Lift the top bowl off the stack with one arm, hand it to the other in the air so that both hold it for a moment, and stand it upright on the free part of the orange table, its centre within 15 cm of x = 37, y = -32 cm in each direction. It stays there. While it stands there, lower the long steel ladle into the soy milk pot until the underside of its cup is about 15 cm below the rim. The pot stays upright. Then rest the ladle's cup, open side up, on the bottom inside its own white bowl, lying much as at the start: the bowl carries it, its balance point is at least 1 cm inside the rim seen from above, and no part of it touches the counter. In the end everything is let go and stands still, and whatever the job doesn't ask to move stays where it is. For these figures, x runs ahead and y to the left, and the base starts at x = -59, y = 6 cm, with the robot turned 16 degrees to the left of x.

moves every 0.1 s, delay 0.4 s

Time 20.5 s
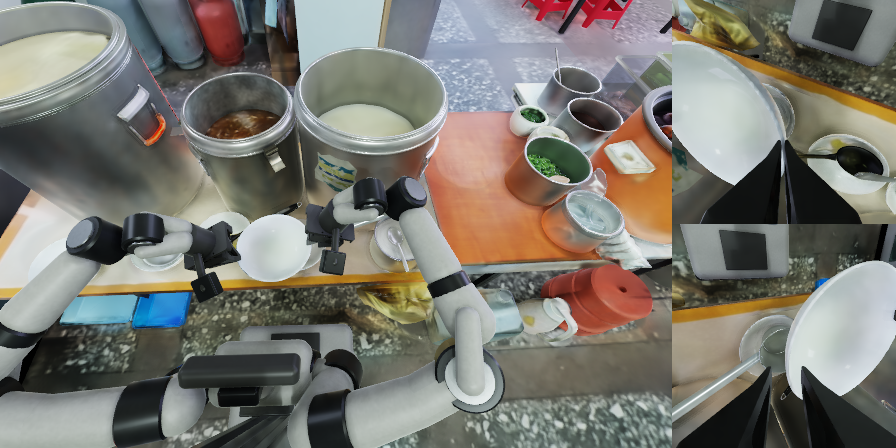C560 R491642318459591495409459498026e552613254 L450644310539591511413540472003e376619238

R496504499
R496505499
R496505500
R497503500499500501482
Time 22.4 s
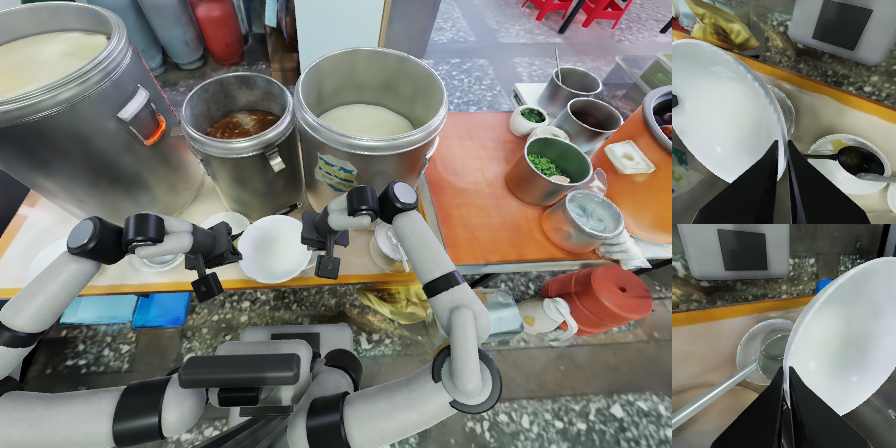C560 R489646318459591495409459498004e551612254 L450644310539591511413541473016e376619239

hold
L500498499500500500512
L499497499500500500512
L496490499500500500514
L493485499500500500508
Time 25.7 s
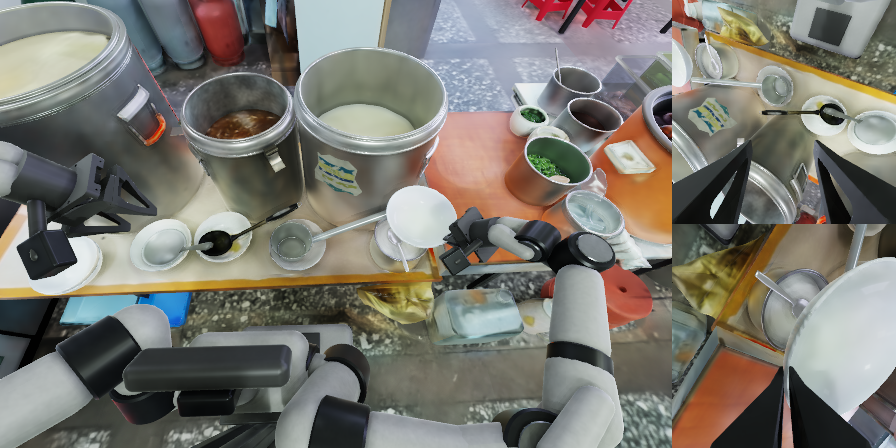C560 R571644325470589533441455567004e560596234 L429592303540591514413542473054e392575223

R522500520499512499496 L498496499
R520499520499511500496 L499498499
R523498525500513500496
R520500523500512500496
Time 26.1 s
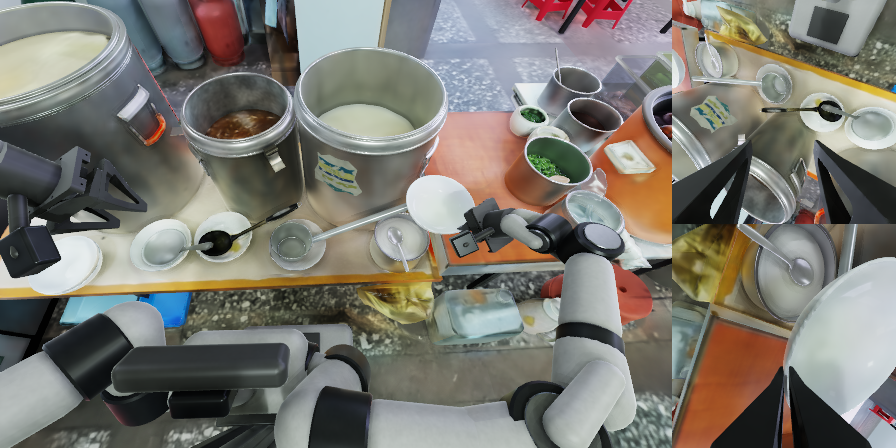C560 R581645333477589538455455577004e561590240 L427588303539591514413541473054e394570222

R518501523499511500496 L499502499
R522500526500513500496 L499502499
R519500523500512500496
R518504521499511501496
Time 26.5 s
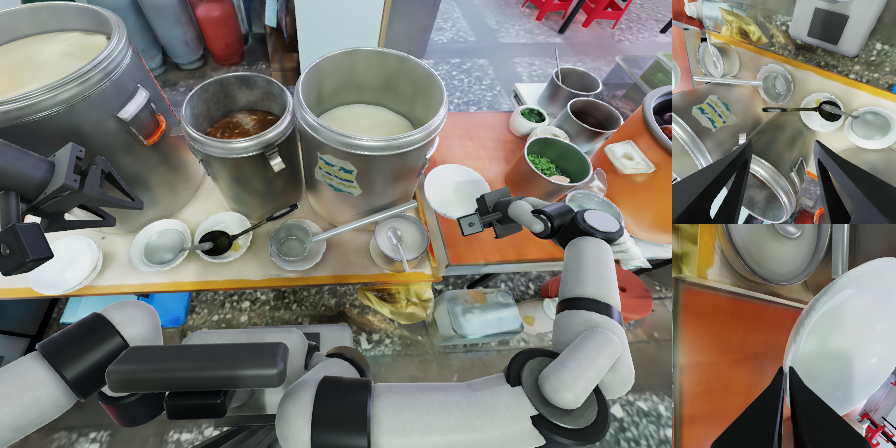C560 R591645342485590541469456584004e561587248 L427587303539591514413541473054e394568222

R522505523499513501496
R520504520499511500496 Le496501501
R513511514498505500496 Le496501501
R511514510499503500496 Le496501501
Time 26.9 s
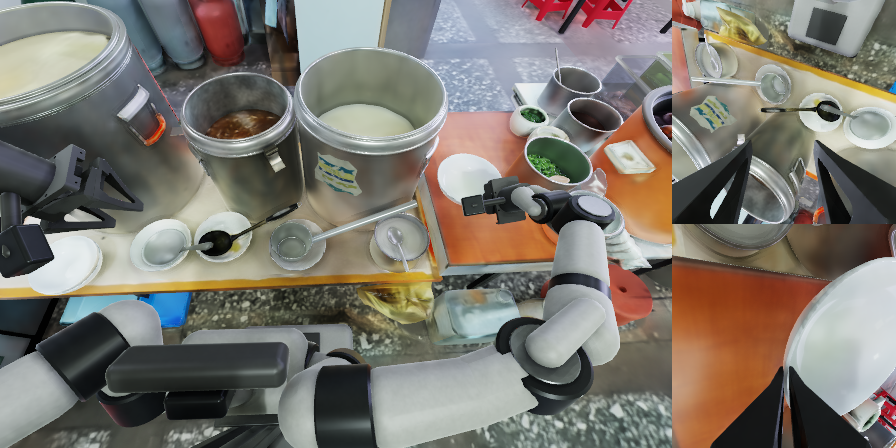C560 R598646351492590544483456588004e561588257 L427588302538591514413541473054e394568222

R510516508e504508515 Le496501501
R505511506 Le496501501
R506508504 Le496501501
R508508501 Le496501501
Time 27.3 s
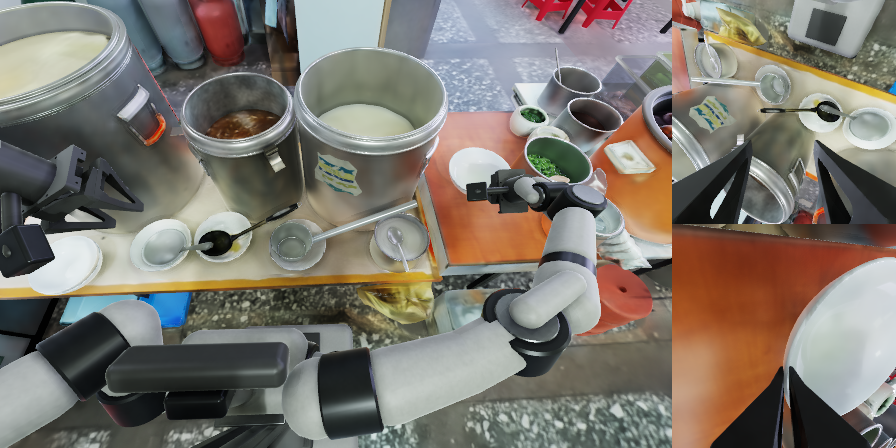C560 R606649358498590544494456590004e561589265 L427588303538591513413540473054e394568222

R506507502 Le496501501
R501506504 Le496501501
R502504504 Le496501501
R503503503 Le496501501
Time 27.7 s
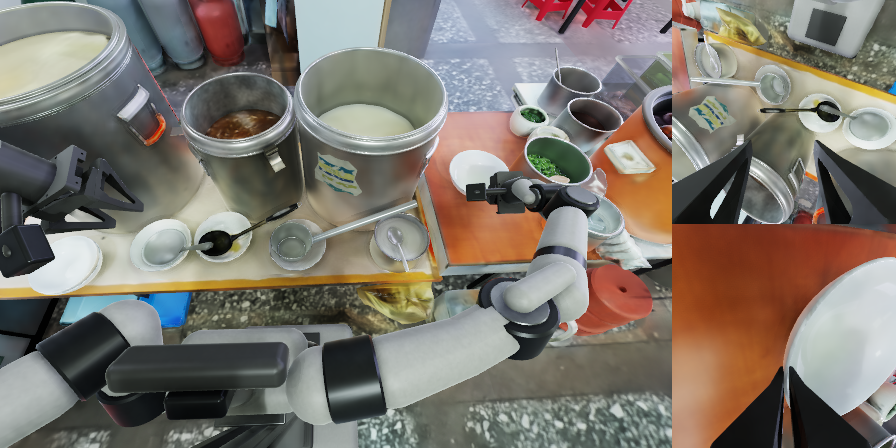C560 R609653361497590544496456590004e562592270 L426588303538591513413540473054e394568222

R503504502 Le496501501
R502504502 Le496501501
R501502502 Le496501501
Le496501501
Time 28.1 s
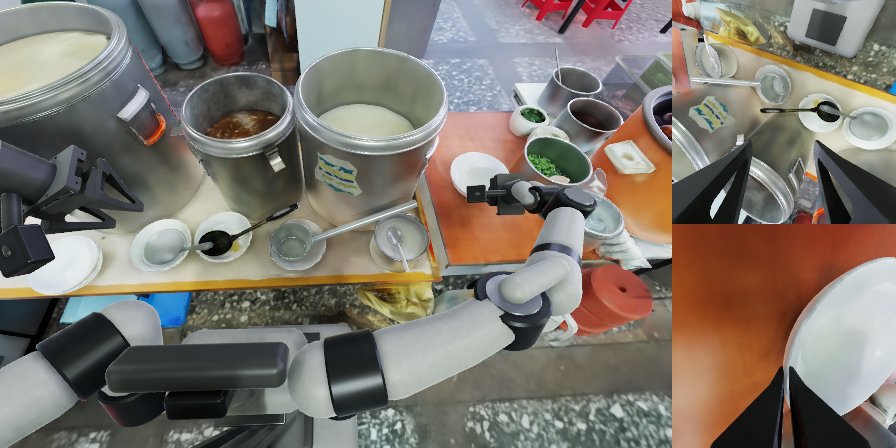C560 R610656362497590544496456590004e562594273 L426588303538591513413540473054e394568222

R500498502 Le496501501
R500498501 Le496501501
Le496501501
Le496501501
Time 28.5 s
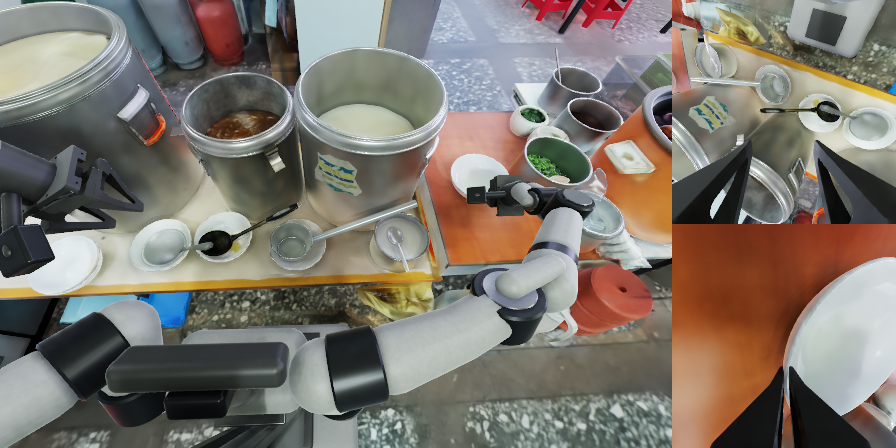C560 R611658362497590544496456590004e562595274 L426588303538591513413540473054e394568222

Le496501501
Le496501501
Le496501501
Le496501501
Le496501501
Le496501501
Le496501501
Le496501501
R500501500
R500503500
R500504500
R500507499
R500508499
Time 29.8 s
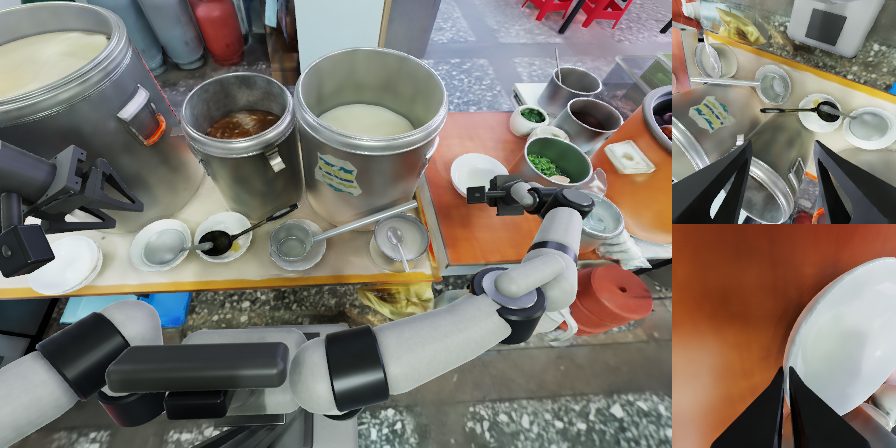C560 R611658362497590544496456590004e562595274 L426588303538591513413540473054e394568222

R500507498
R500507499
R500508498
R499509498
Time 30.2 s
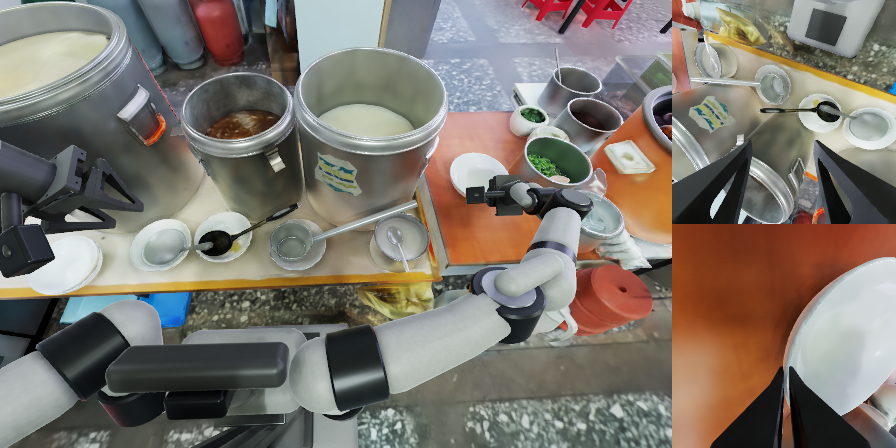C560 R611659363497589545496455589004e562595275 L426588303538591513413540473054e394568222

R500500500500500500496
R500500500
hold
R499502499
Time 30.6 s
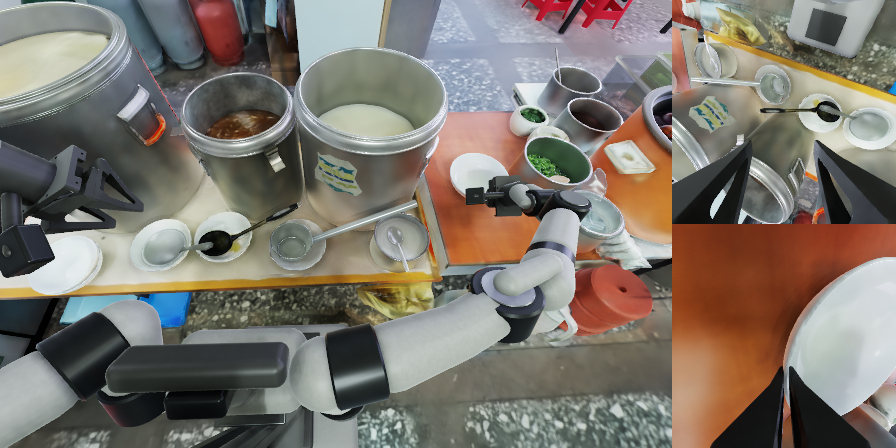C560 R611659363497589546496454588004e562596275 L426588303538591513413540473054e394568222

R499502499499500500528
R500502499500500500528
R500501499500500500521
hold
hold
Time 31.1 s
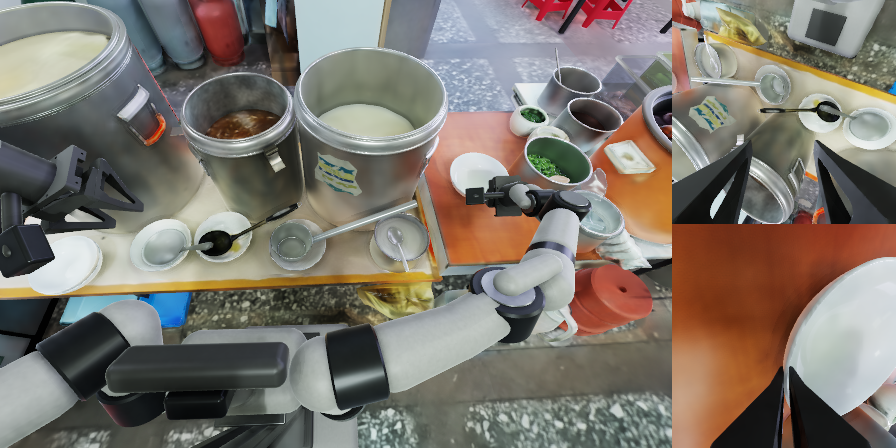C560 R611659363497589546496454588007e562596275 L426588303538591513413540473054e394568222

hold
hold
R501488493499500500508
R501476487499500500508
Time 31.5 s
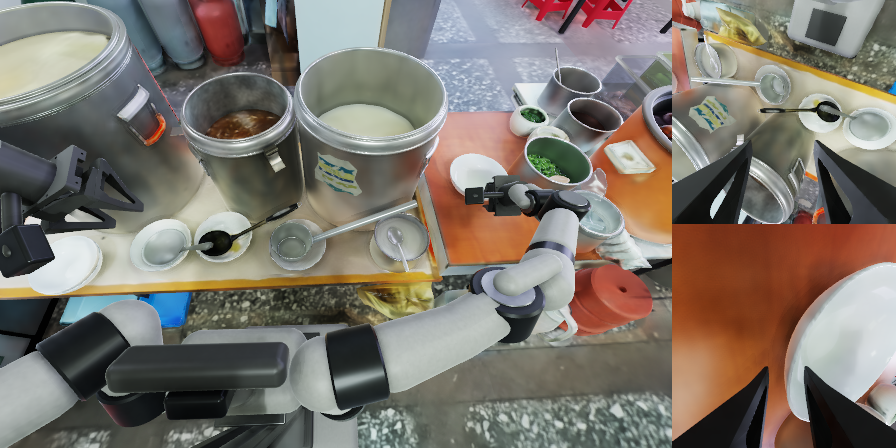C560 R610659364497588547495453588030e562595274 L426588303538591513413540473054e394568222

R493465482501499500507
R485463481503498500500
R473475487504497501500
R467484492504496501500
R462492494504495501500
R477492498504497501500
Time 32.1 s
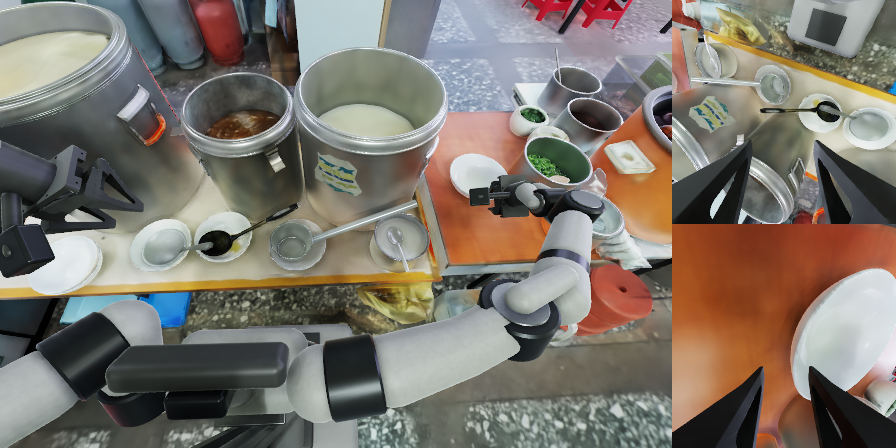C560 R609652358497589545493455589039e562592267 L426588303538591513413540473054e394568222

R480491498504498500500
R474493495504497500500
R462494495504494501500
R477492499504497501500
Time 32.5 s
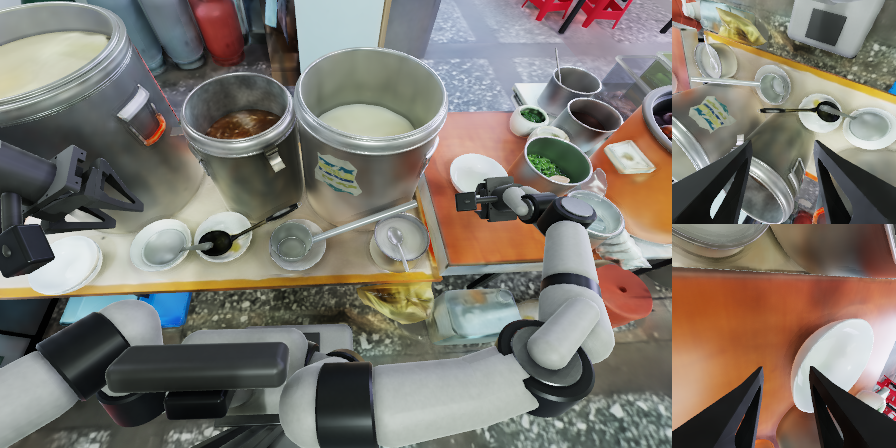C560 R596648354493588548489452587040e562588254 L426588303538591513413540473054e394568222

R479494497504498500500
R473496495504497500500
R462497495504494501500
R478494499504497500500
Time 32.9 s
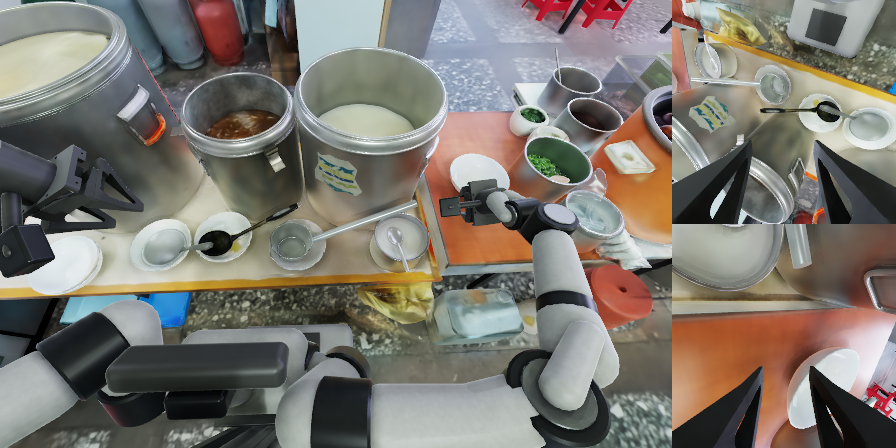C560 R585647351490586550485449585040e561588246 L427588303538591513413540473054e394568222

R479497498503498500500
R473500497503497500500
R462502496504495501500
R477498499503497500500
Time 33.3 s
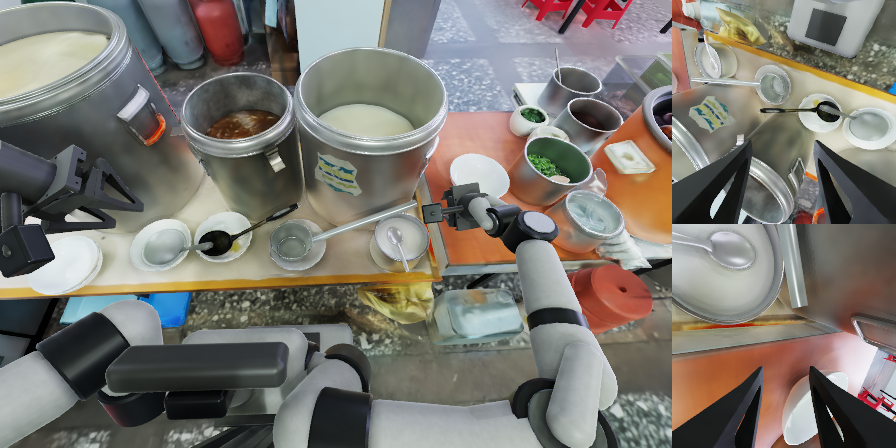C560 R573647349487584553481446582040e561589239 L427588303538591513413540473054e394568222

R479500498503498500505
R474503498503497500505
R462507497503494501500
R478502500503497500500
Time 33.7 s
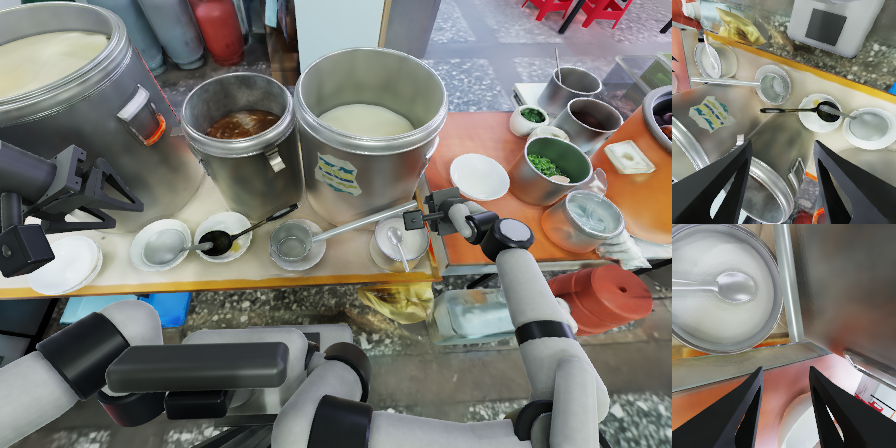C560 R562649347484582554477443579040e561590234 L427588303538591513413540473054e394568222

R480503500503498500500
R474507499503498500500
R463512498503495501500
R477505500502497501500
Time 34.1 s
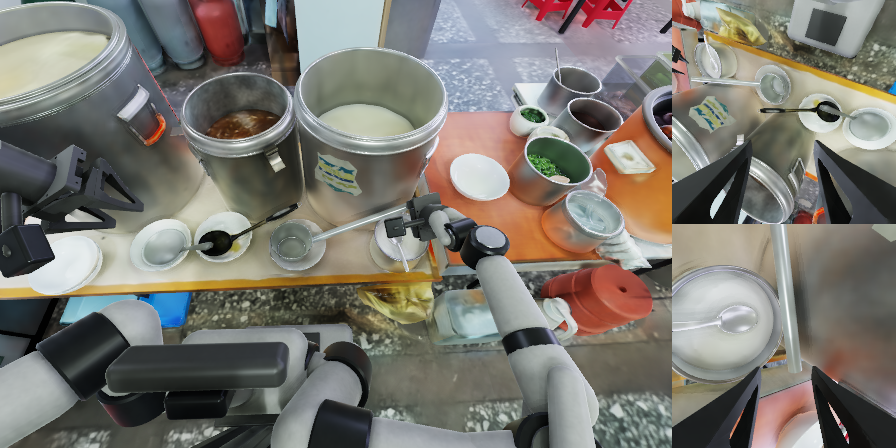C560 R550652345481581556473441576044e560592231 L427588303538591513413540473054e394568222

R480507501502498500500
R474512501503497500500
R463517498502495501500
R478510500501497500500
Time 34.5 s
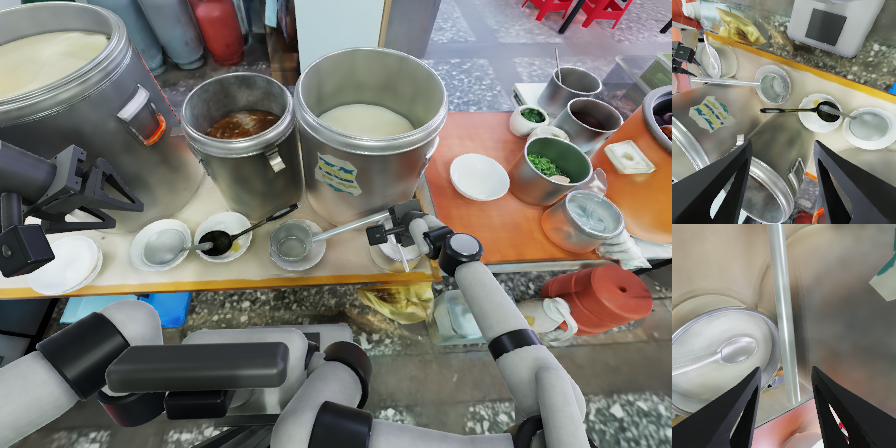C560 R541656344478579557471439574044e560592231 L427588303538591513413540473054e394568222

R479509501501497500500
R474513501502497500500
R464519498502495500500e507499519
R476512499501497500500e507501513
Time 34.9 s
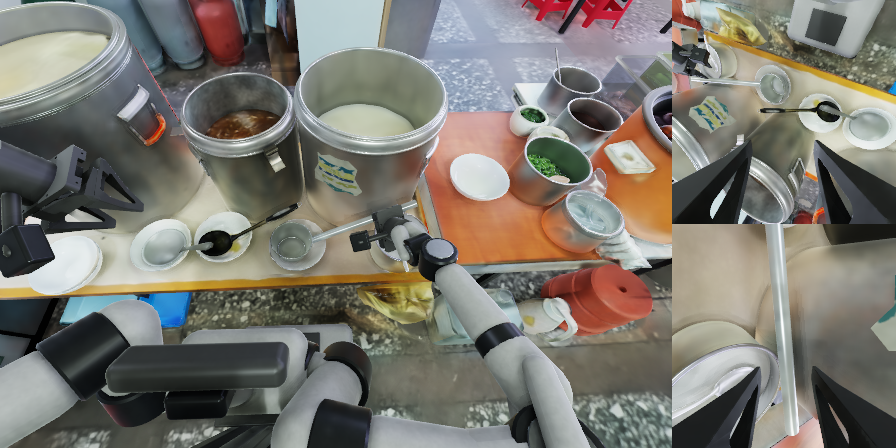C560 R531661343476577559469436571044e561591234 L427588303538591513413540473054e394568222

R481514498500499502500
R483517498501499501500
R473514499502496501500
R475510499501496501500
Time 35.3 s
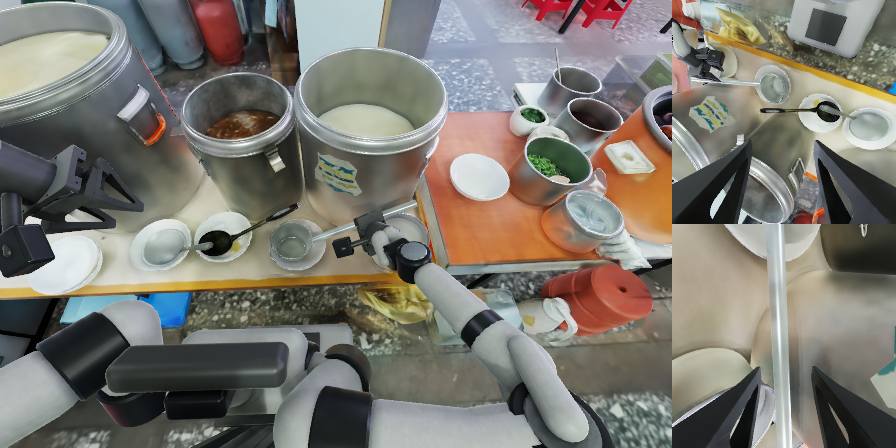C560 R520665343473575560465434567044e561590239 L427588303538591513413540473054e394568222

R486506500
R488505500
R489505500501499500500
R488505499
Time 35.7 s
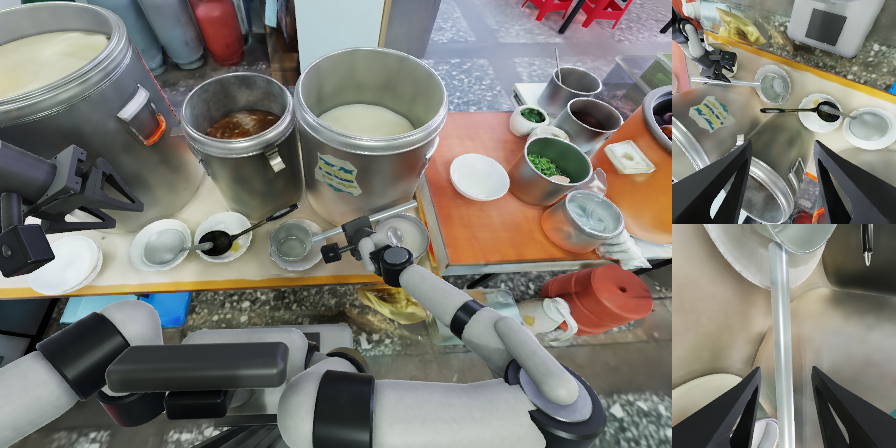C560 R512671343471574561465433565044e562590246 L427588303538591513413540473054e394568222

R490504499
R492502501501498500500
R492502500
R493502500
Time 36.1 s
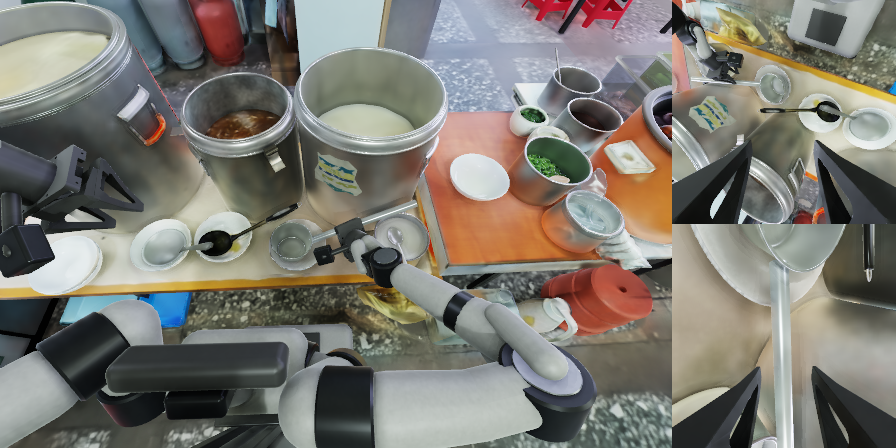C560 R508674342471574561464432564044e562590251 L427588303538591513413540473054e394568222

R494503500
R493502500
R495501500
R496500500
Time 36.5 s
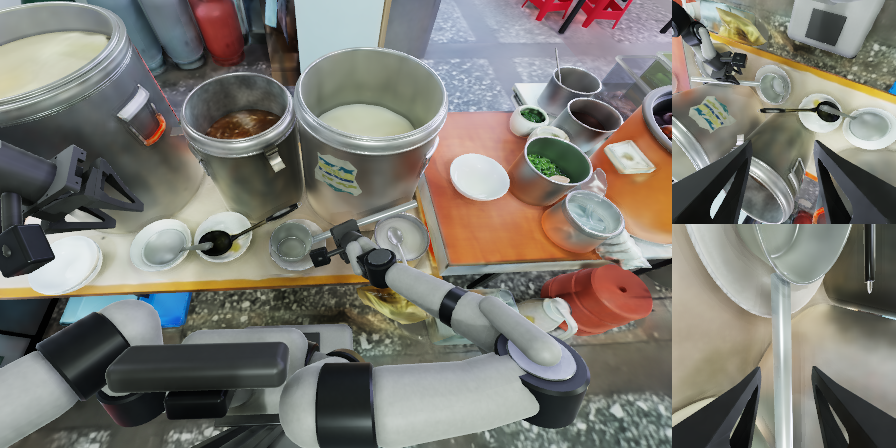C560 R506675342470573561463432563044e562590253 L427588303538591513413540473054e394568222

R498499500
R499499500
R499498500
R498498500
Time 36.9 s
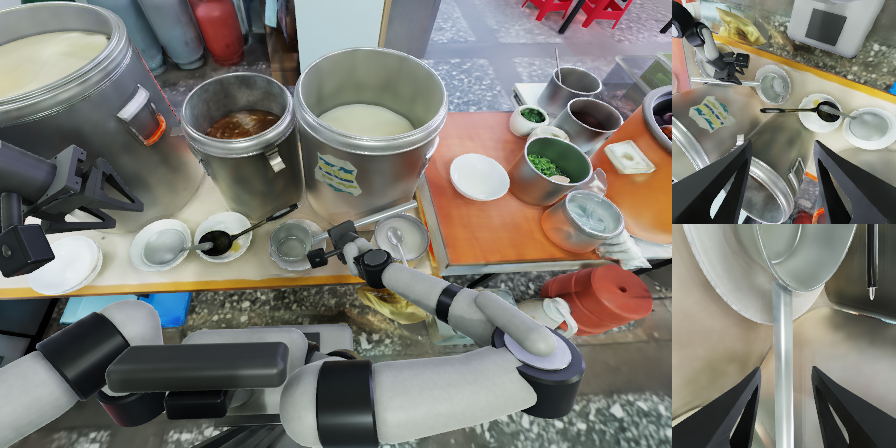C560 R505676342470573561462432563044e562590255 L427588303538591513413540473054e394568222

R498499500
hold
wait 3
R499506505
R498512510
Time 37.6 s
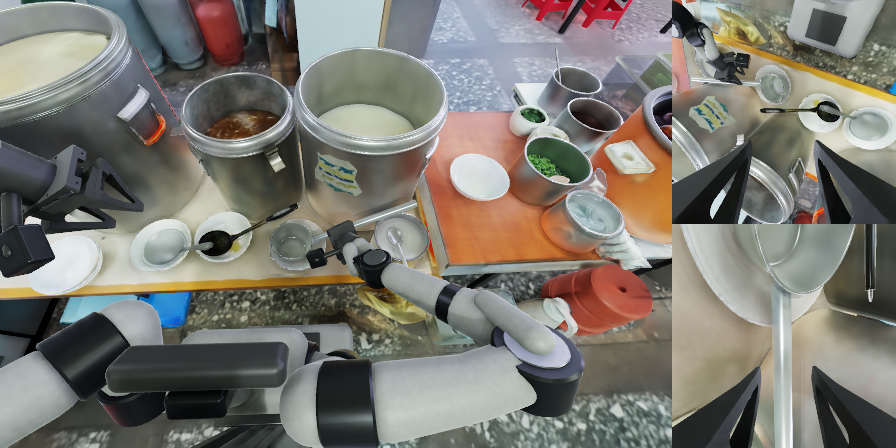C560 R504676342469573561462432563044e562590256 L427588303538591513413540473054e394568222

R498516512
R499515513500500499500
R497512510
R498509509
R498507508500500500494
R499507509500501500494
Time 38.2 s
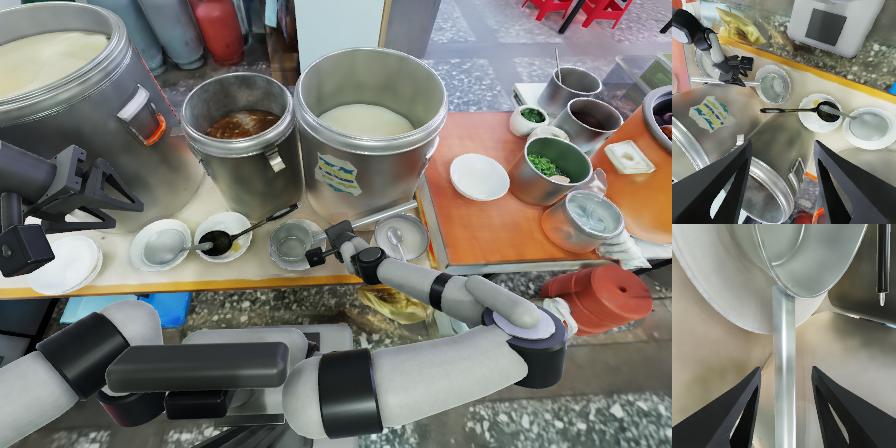C560 R502681346469573561462432562044e562592264 L427588303538591513413540473054e394568222

R500504506500501500460
R501501503500500500462
R502499502500501500477
R503499502500501500480
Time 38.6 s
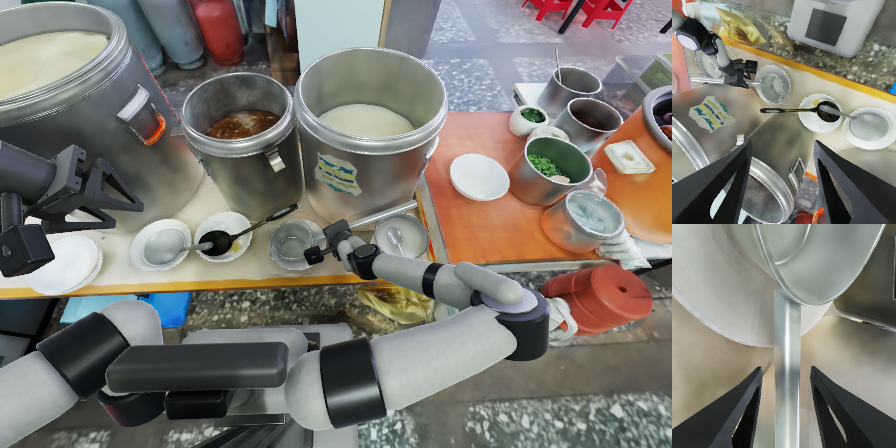C560 R501685349469573561461432562038e561594270 L427588303538591513413540473054e394568222

R502499502500500500480
R502499502500500500480
R502499502
hold
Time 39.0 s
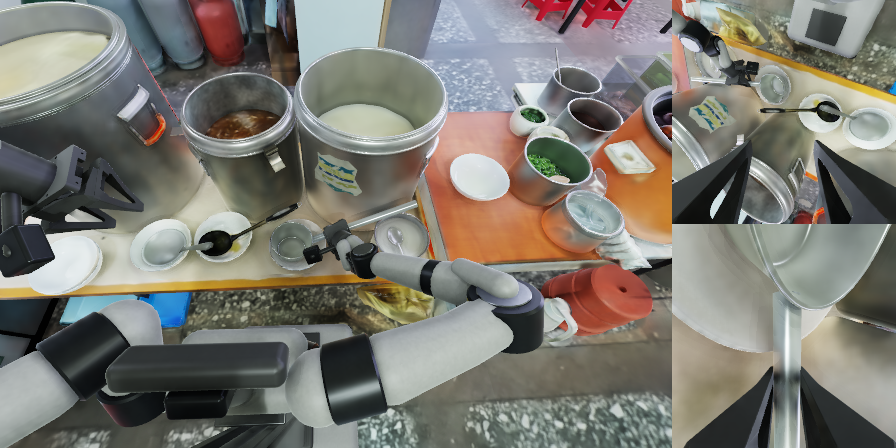C560 R501685349469573561461432562021e561594271 L427588303538591513413540473054e394568222

R501495500
R501491500
R500483498
R500476497
R497468493
R497465490
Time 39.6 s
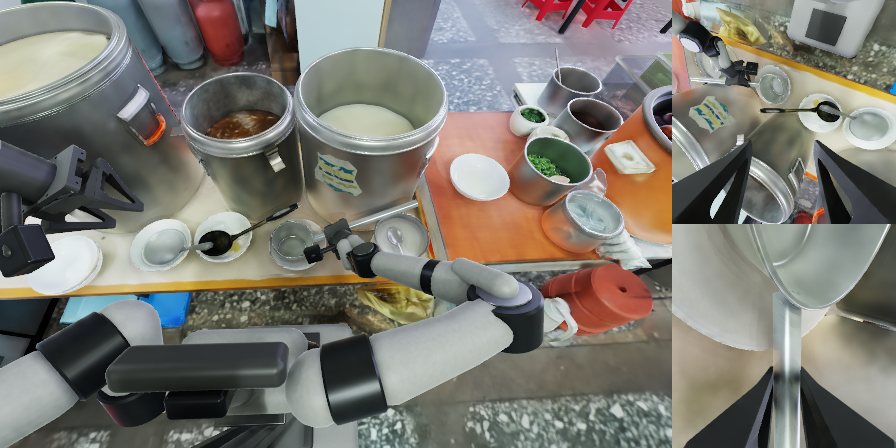C560 R501685350469573561461432562021e561594271 L427588303538591513413540473054e394568222

R498461487
R499459485
R499462486
R499465488
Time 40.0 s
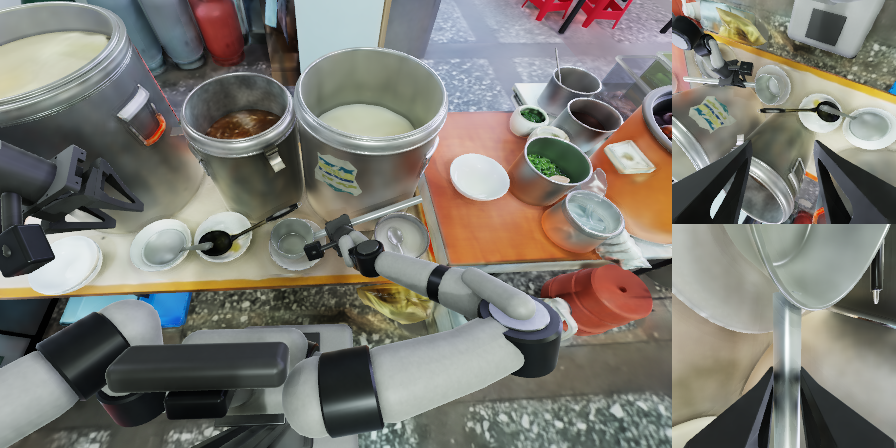C560 R502677348470573561461432562021e561591263 L427588303538591513413540473054e394568222

R499475492
R498480495
R498490497
R496494498
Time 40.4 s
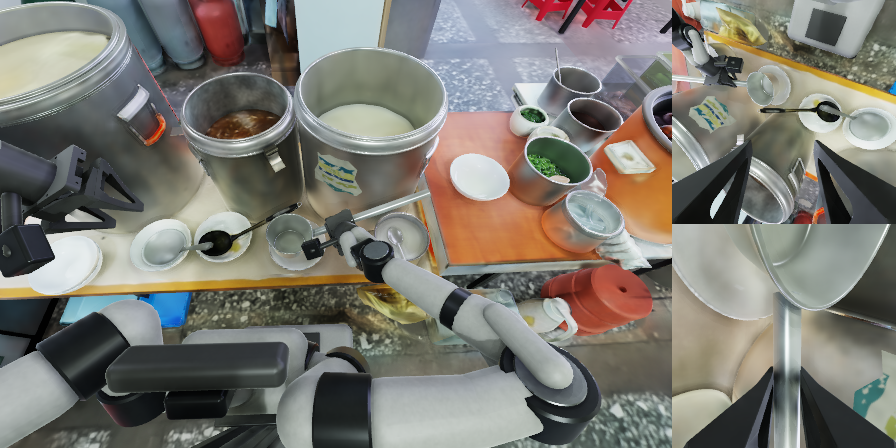C560 R502663343470573561462432563021e561589248 L427588303538591513413540473054e394568222

R497496499
R497496498
R497496498
R497496499
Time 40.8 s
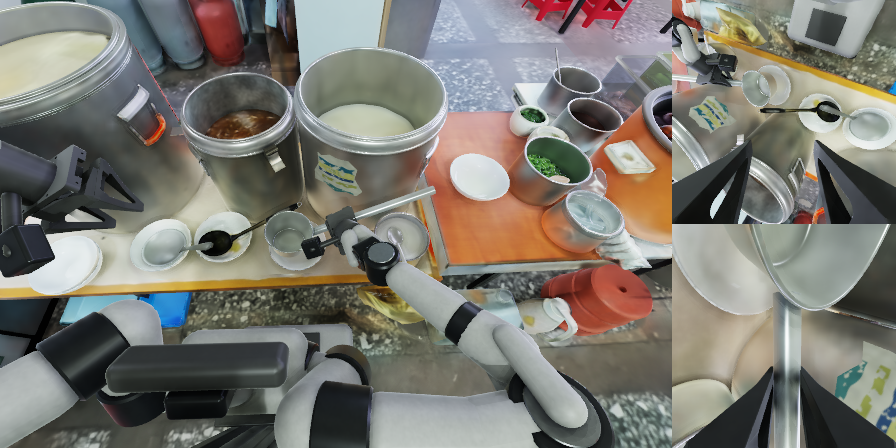C560 R503658341470573561462432563021e561589242 L427588303538591513413540473054e394568222

R498497499
R498498499
R499499499
hold
hold
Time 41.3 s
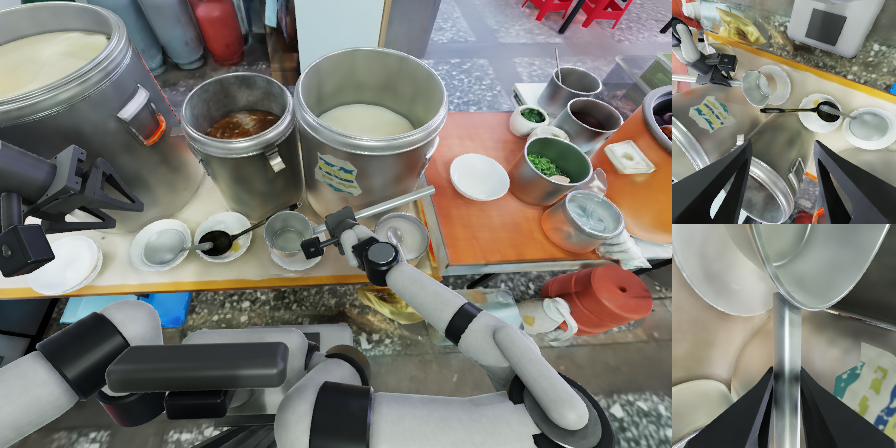C560 R502658341470573561462432562021e561589242 L427588303538591513413540473054e394568222

hold
R507486499500501500490
R514473498500502499490
R523455500502503499490
R528449498502503499490
R532445498502504499490
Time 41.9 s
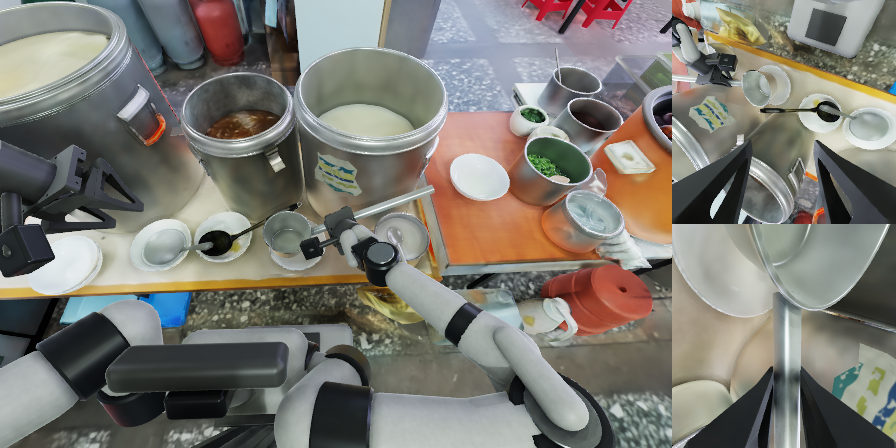C560 R502657341470573561461432563021e561589240 L427588303538591513413540473054e394568222

R533445499501505499490
R531446498501504498490
R531447497501504498490
R530448497501504499490
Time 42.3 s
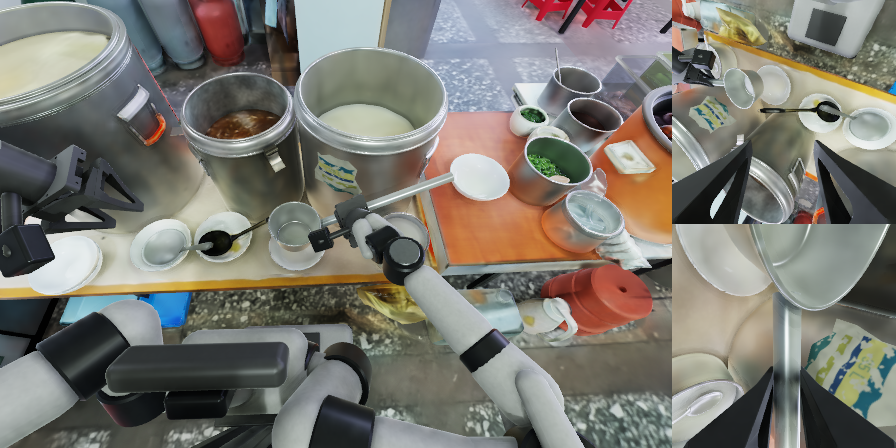C560 R511638339473574562462433563021e560593228 L427588303538591513413540473054e394568222

R530447497501504499490
R530447497501504499490
R529447497501503499490
R528447501500503499490
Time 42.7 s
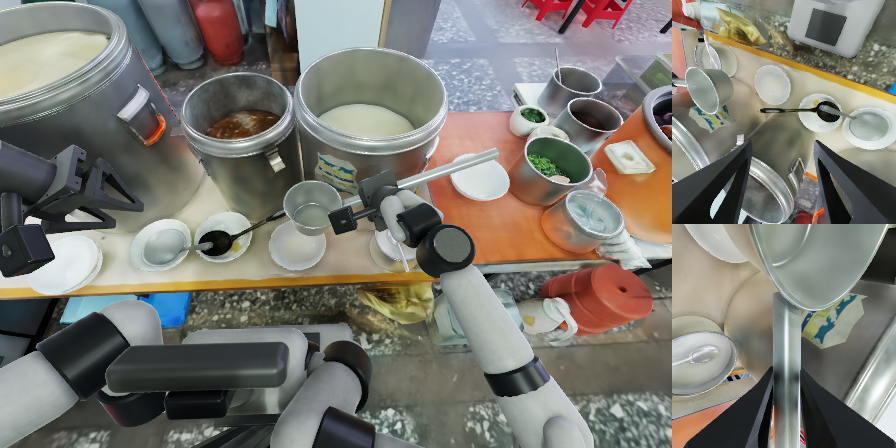C560 R523617338478574563463433565021e559594222 L427588303538591513413540473054e394568222

R527449505500503498490
R525453518500504498490
R523458528499504498490
R515474536499503499490
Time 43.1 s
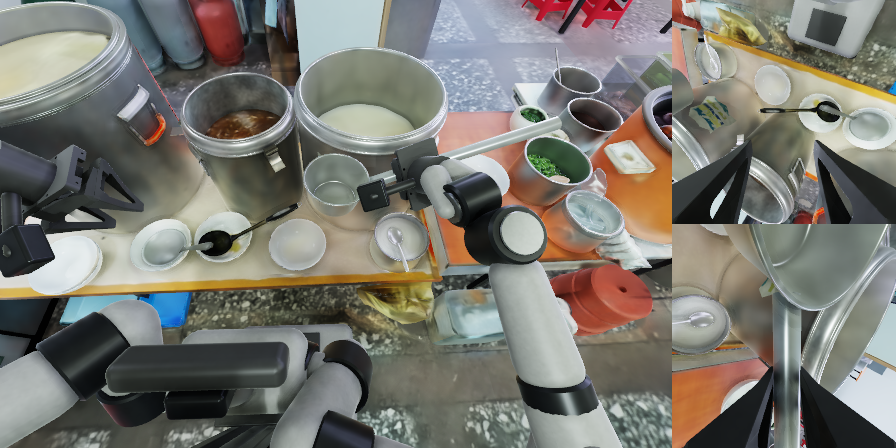C560 R535596337482574565464434566021e559591223 L427588303538591513413540473054e394568222

R507486537499502499490
R506492538499503499490
R504492527
R503495527500502499490
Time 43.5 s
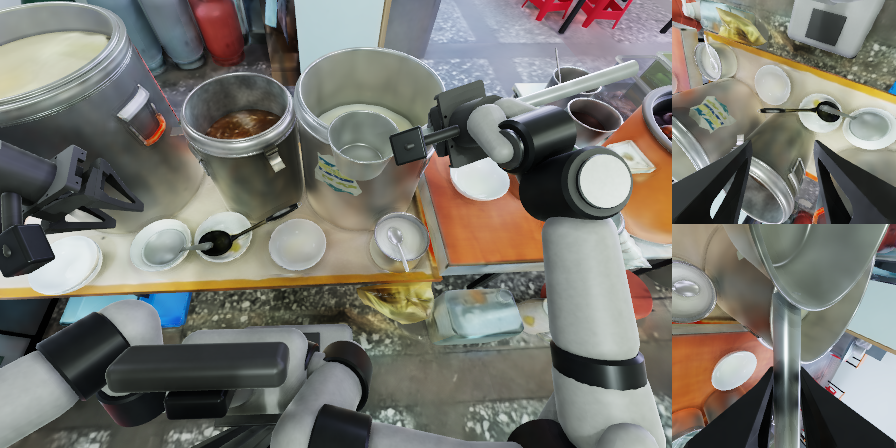C560 R544580345487573567466434567021e559585231 L427588303538591513413540473054e394568222

R503497533500502499490
R504498541500503499490
R500501530
R500499529501502500490
